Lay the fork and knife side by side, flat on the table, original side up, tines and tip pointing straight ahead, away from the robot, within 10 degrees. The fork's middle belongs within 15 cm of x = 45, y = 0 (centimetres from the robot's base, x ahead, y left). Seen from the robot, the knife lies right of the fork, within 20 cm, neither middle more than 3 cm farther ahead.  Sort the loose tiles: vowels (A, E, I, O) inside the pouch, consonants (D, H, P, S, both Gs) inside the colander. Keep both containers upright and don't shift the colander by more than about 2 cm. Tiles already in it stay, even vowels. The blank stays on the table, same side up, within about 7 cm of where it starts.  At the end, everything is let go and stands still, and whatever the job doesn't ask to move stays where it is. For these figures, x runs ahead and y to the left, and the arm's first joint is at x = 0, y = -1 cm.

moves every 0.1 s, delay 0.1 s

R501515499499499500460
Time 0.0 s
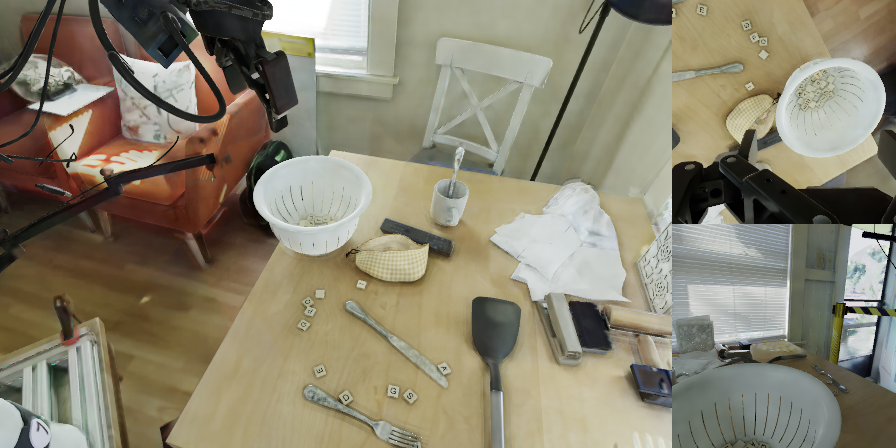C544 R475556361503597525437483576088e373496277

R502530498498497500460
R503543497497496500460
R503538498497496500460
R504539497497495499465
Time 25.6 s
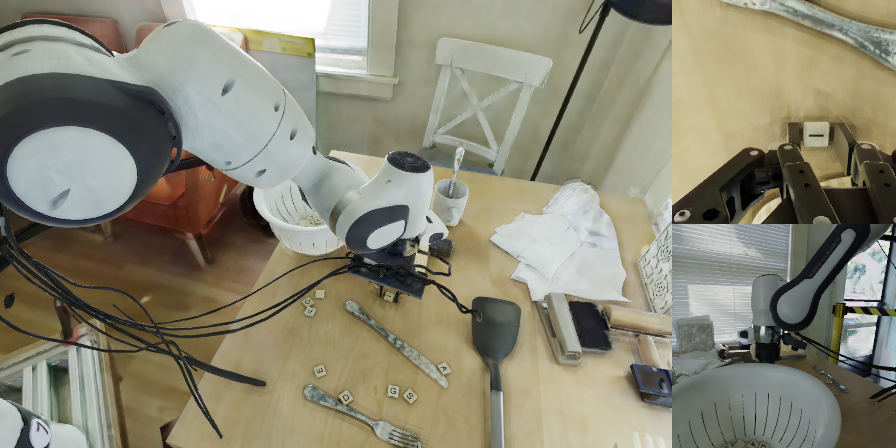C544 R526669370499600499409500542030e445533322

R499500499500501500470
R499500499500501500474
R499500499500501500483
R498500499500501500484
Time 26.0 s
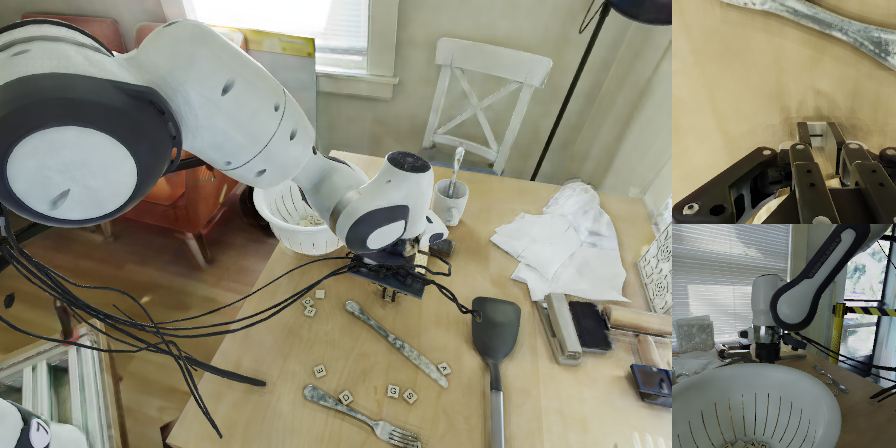C544 R526669370499600499410500543017e445533322

R498500499500501500484
hold
hold
hold
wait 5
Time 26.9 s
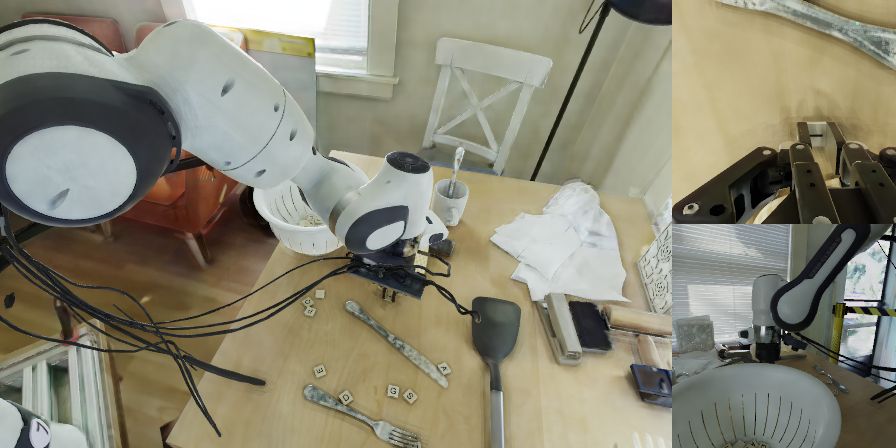C544 R526669370500600500410500543017e445533322

hold
R499494500
R499488500
R502473505499495500490
R506458510499490500490
R513451522499482500490
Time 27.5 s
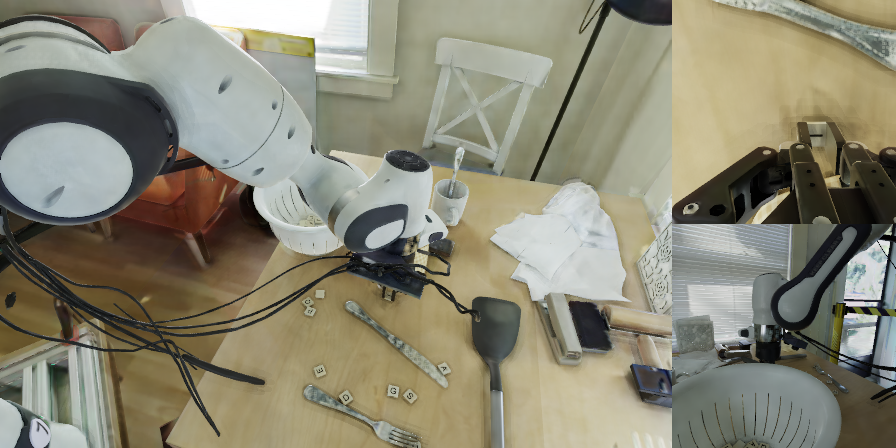C544 R526666371500600500409500542017e444532322

R520449531499474500490
R521461540499471500490
R521473544499471500490
R518486537499476501490
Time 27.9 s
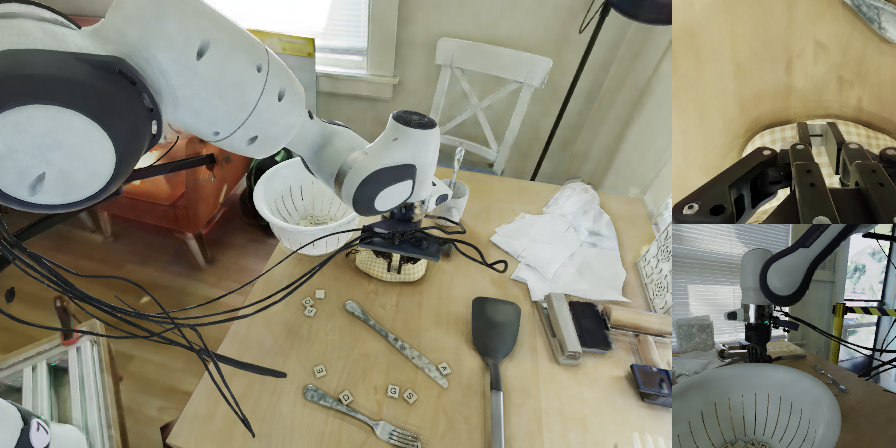C544 R528653381500600500402500521017e442530322

R519495539498477500490
R520501538498478500490
R519502531498482500490
R519506528499483500490
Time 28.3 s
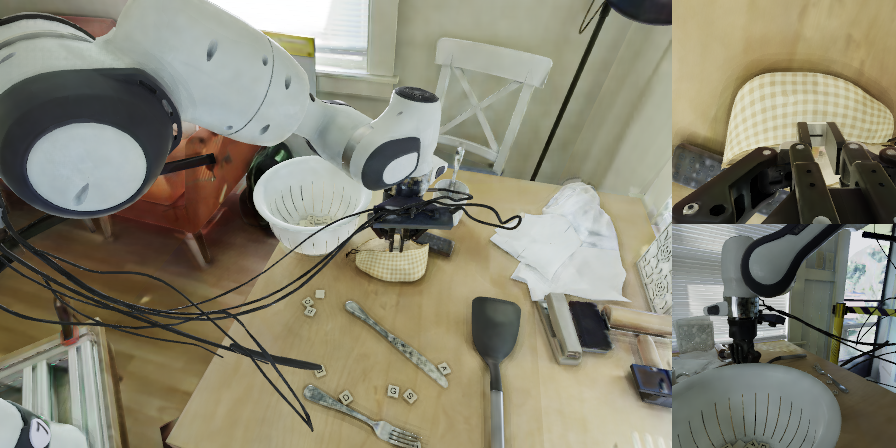C544 R530651390500600500400500504017e443534325

R519509523499484500490
R518509518499486500490
R516511513499490500490
R514511510499493499490
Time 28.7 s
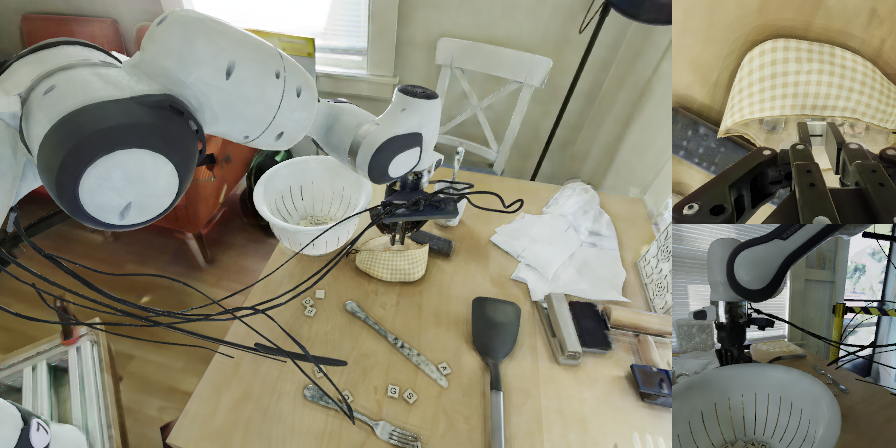C544 R532654396499600500400499492017e446541328

R513510507499495499490
R512509506499495499490
R513508506499496499490
R513505505499496499490
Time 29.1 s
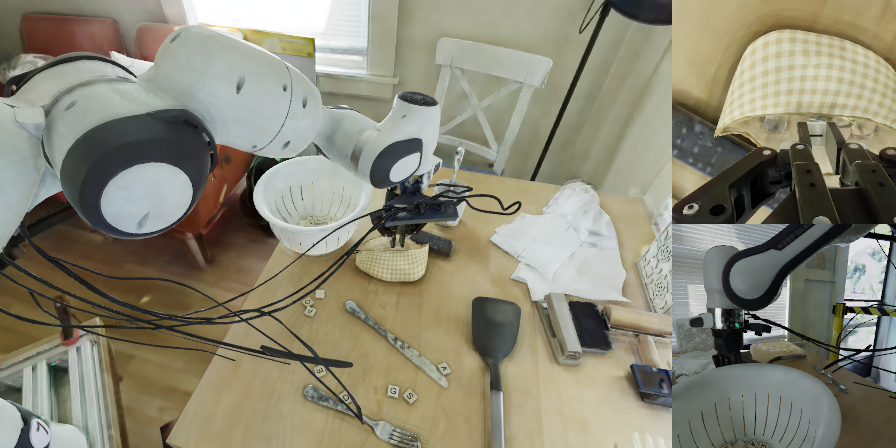C544 R532658398499600499400499491017e447544329

R513505505500496499490
R512505504499496499490
R512503503499496499490
R511502503500496499490
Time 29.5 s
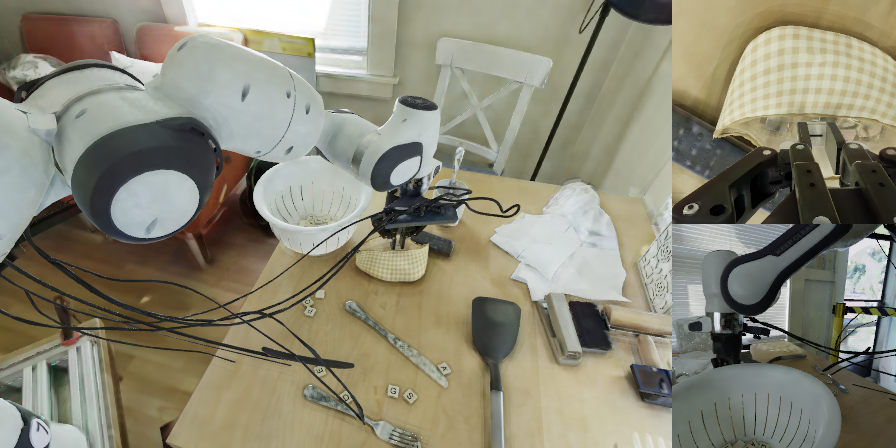C544 R532660398499600499400499490017e447546330

R511500502500496499490
R511499502500496499490
R511498502500496499490
R511498502500496499490
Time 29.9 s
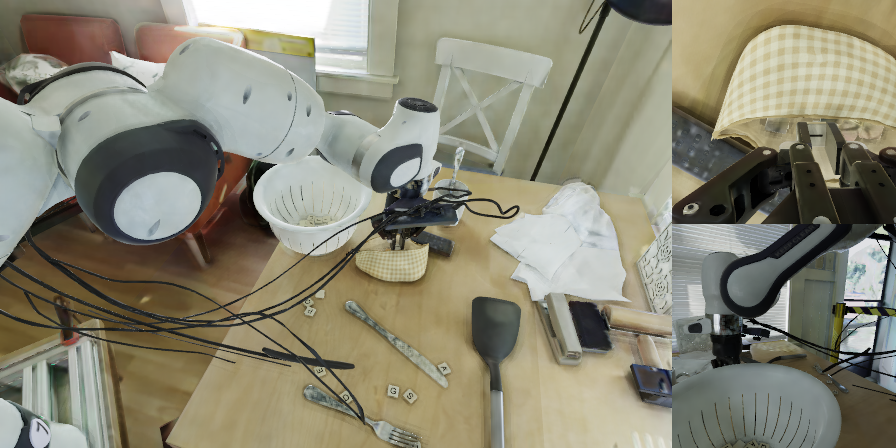C544 R533660398499600499401499489017e448547330

R510498502500497499514
R507499501500498500514
R504499501500499500514
R502499500500500501505
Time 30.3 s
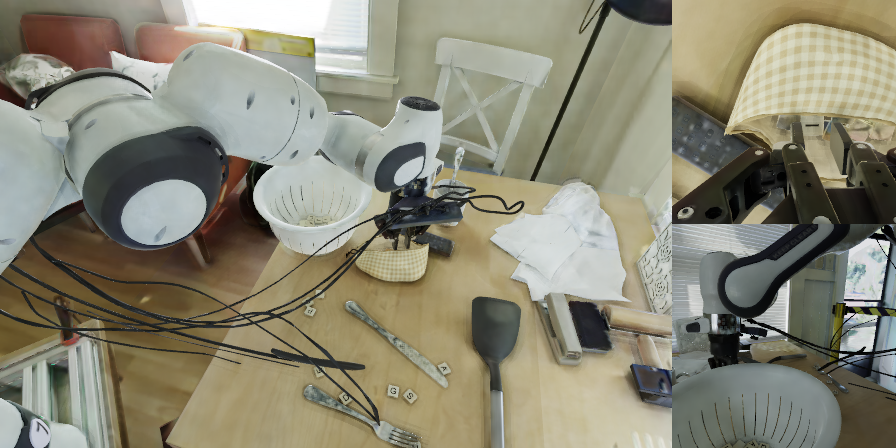C544 R535660399500600499401500487031e448548330

hold
hold
hold
hold
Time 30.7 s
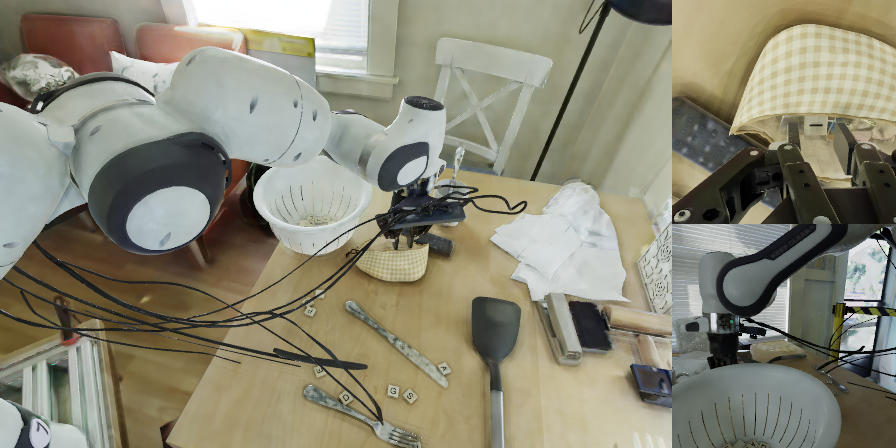C544 R536660399500600499401500487030e449549329

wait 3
R499495498
R499489497
R496481483500507500500
R494473470500514500500
R491474460499522500500
R488477455500527500500
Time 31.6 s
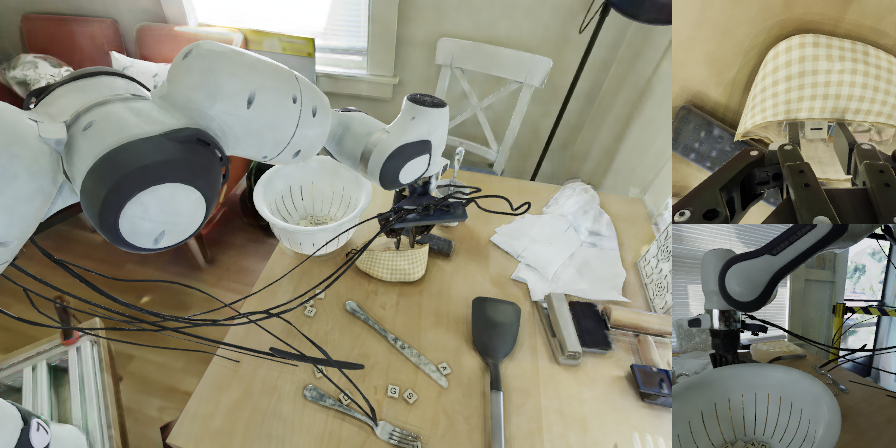C544 R536657396500600499400500492030e448546328

R485483455500529500500
R483488455501531499500
R483491455501531499500
R483492455501532499500
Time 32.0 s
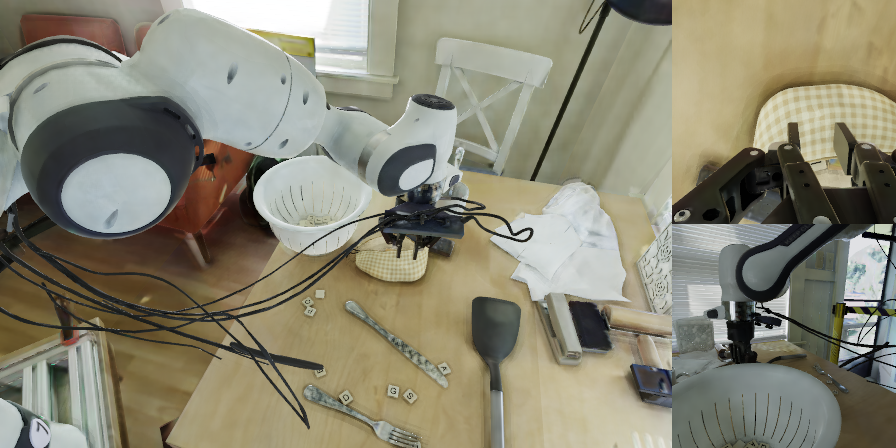C544 R535654384499600498402499517030e446537324

R483492455501532499500
R484492455501533499500
R484493456501533499500
R485493456502533499500
